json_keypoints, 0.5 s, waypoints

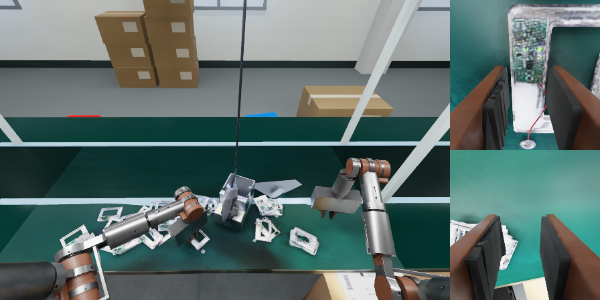R 618 -398 128, 7 -8 -99, -18 -98 6, 23. L 574 134 19, -1 0 -100, 72 -70 0, 24. Base. Camera 153 1 865, 75 0 -66, 0 -100 0
{"right": {"points": [609.4, -389.1, 247.2, 622.0, -377.2, 126.6, 614.3, -419.4, 129.2]}, "left": {"points": [574.9, 134.9, 138.9, 589.5, 119.1, 18.9, 558.1, 149.7, 19.0]}, "base": [0.0, 0.0, 0.000]}

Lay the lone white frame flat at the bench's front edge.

{"right": {"points": [609.5, -389.2, 247.4, 622.1, -377.4, 126.8, 614.4, -419.4, 129.4]}, "left": {"points": [574.1, 134.1, 148.5, 587.3, 119.6, 28.4, 558.5, 147.7, 28.6]}, "base": [0.0, 0.2, 0.000]}
